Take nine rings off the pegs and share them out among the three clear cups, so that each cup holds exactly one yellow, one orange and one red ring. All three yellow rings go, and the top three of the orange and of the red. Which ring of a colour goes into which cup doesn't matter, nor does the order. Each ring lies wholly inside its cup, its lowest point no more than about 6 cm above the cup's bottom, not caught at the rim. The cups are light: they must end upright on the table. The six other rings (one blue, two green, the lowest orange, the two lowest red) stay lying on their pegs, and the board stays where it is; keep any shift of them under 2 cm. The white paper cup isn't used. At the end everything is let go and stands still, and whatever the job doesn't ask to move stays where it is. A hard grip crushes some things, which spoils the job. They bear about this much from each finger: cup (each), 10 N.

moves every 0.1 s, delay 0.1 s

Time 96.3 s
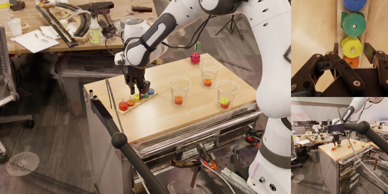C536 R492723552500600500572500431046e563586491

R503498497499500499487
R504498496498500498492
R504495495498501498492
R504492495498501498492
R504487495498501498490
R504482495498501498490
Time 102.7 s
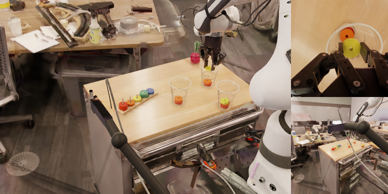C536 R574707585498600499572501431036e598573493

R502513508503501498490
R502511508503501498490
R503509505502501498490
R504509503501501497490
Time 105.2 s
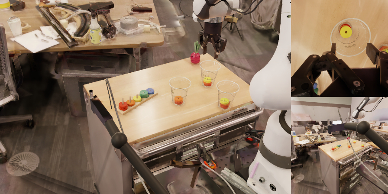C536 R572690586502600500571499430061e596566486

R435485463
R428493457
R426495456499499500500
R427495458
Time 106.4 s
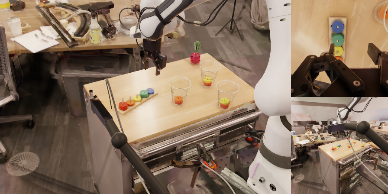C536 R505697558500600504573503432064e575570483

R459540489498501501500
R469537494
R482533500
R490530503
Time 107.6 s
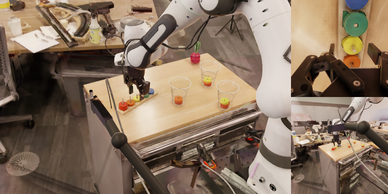C536 R491724552499600501572502430064e563587492

R503503498
R503500499
R502499499
R502498499
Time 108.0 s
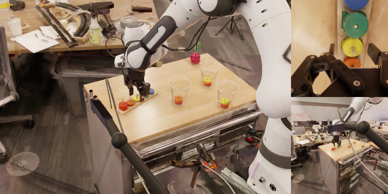C536 R491725552499600501572501430064e563588492

R503498498
R503498498
R503498498
R502498499
R501498499
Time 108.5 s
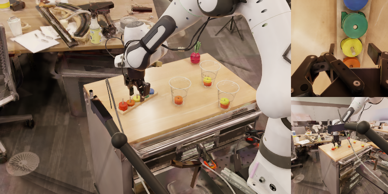C536 R492725552500600500572500430064e563588492

hold
hold
hold
R501499499500500501464
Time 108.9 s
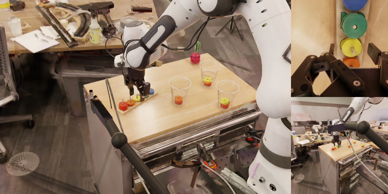C536 R492725552501600500572500430064e563588492

R501499500500500501464
R501499500500500501467
R501499500500500501477
R502499498499500500487
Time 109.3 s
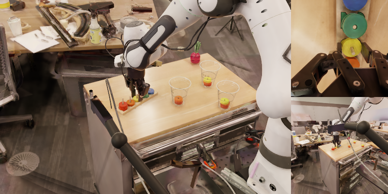C536 R492725552501600500572500430038e563588492

R503499496499500499492
R504496496499500499492
R504494496499500499492
R503489496
R503485496
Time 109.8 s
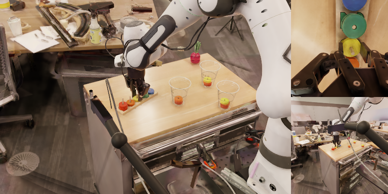C536 R492725552501600500572499430036e563587492

R503481495498501499490
R503478494
R503473492
R502470491497501500490
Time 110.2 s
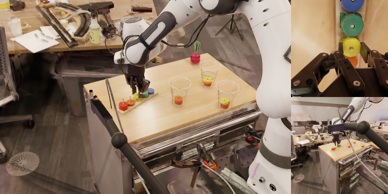C536 R492720552502600500571498430036e563585491

R505459491497501501490
R509449490497501501490
R518442493499500503490
R526440496500499504490
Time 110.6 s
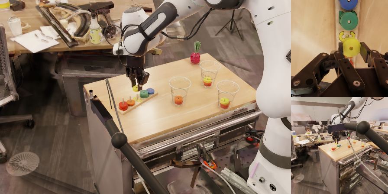C536 R492711552502600499570498429036e565581488

R544449496501499504490
R558459495501499504490
R572475492
R579486490
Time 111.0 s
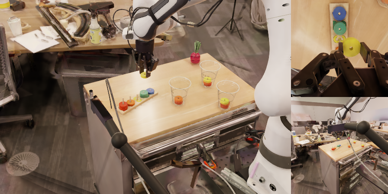C536 R503695554499600501570501429036e575569482

R576494488
R570497487501499502490
R556498488
R545497489502498501490
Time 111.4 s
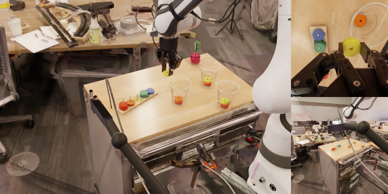C536 R526693554500600500570500429036e584561476

R533497489501497501490
R524498489500497500490
R514498492
R506497495
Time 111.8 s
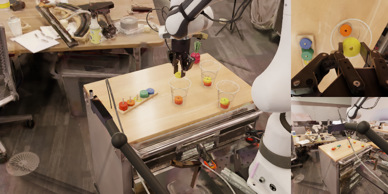C536 R537693551501600499571498430036e587558472

R502497497
R501497499
R501497499
R501497499
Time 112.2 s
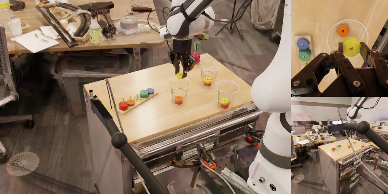C536 R538693550502600499571498430036e588557471

R500497500
hold
hold
hold
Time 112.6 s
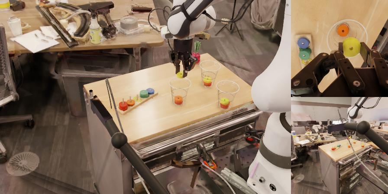C536 R538692550500600500572499431036e588557470

hold
hold
hold
R497504505502500501490
R495507511503499501490
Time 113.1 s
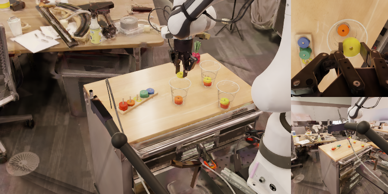C536 R538692550500600500572500431036e588557470

R495517510503499501490
R496527508
R499535505
R500538504
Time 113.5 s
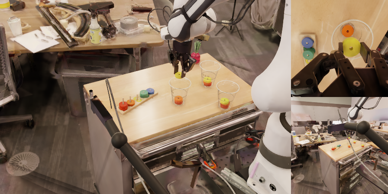C536 R536695551498600503573504431036e588558472

R501536504
R500533505
R500528504500502498490
R499525504500502498490
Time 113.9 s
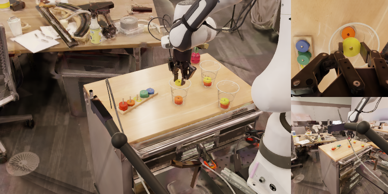C536 R537704551497600502574504432036e587561477

R498521505500503498490
R498519505500503497490
R498515506500503497490
R497513506500502497490
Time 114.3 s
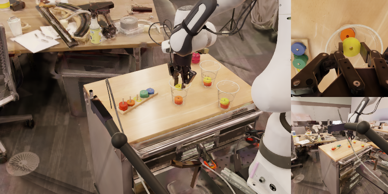C536 R537708550497600501573503432036e586563480

R499511505500502497490
R500510503499502496490
R500509504500502496514
R500508504500502496511
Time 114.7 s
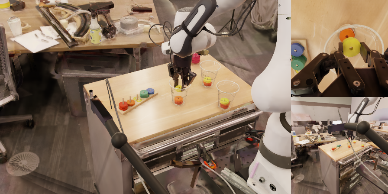C536 R537710550497600500573502432036e586564481

R500507505500502497511
R500507505500502497500
R500507505500502497500
R500507505500502497500
